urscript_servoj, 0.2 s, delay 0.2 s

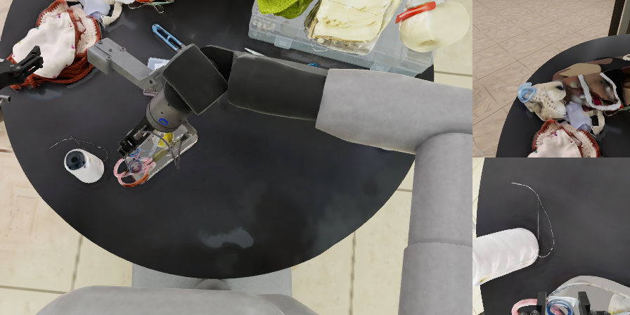R joints 77 16 -97 -87 132 50 -28, 321 135 62, -17 46 -87, 66 -61 -45, 30. L joints 19 49 -13 -126 -59 47 13, 457 318 154, 82 -12 -56, -15 -99 -1, 70. Camera 141 -15 841, 20 -4 -98, 0 -100 4
servoj([1.3410, 0.2734, -1.6882, -1.5246, 2.3117, 0.8736, -0.4925]) # right
rq_move(146) # right
servoj([0.3314, 0.8481, -0.2195, -2.1918, -1.0237, 0.8119, 0.2311]) # left
rq_move(0) # left

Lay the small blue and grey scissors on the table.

servoj([1.3924, 0.2761, -1.6959, -1.5425, 2.3861, 0.8788, -0.5226]) # right
rq_move(255) # right
